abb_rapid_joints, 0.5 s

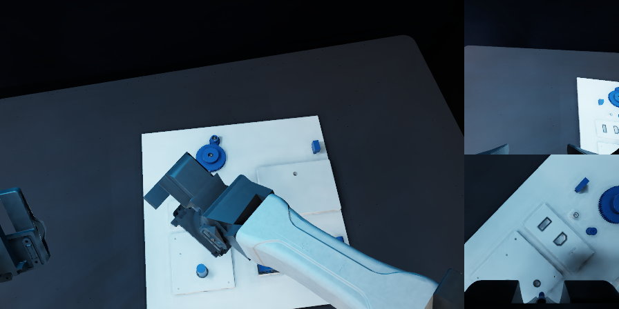R joints 36 108 82 -45 0 -2, 312 -22 75, 26 19 -95, 61 -79 0, 9. L joints -1 71 72 -41 0 -1, 339 247 245, 77 -1 -64, 0 -100 1, 73. Camera 152 -4 769, 41 -10 -91, -23 -97 0
T_ROB_R: MoveAbsJ [36.2,108.3,82.4,-45.4,-0.1,-1.6], vmax, fine, tool0;
T_ROB_R: g_MoveTo 9.2;
T_ROB_L: MoveAbsJ [-0.8,71.3,72.2,-40.7,0.0,-0.7], vmax, fine, tool0;
T_ROB_L: g_MoveTo 73.3;

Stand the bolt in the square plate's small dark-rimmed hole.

T_ROB_R: MoveAbsJ [37.3,109.4,80.0,-41.7,0.3,0.2], vmax, fine, tool0;
T_ROB_R: g_MoveTo 0.0;
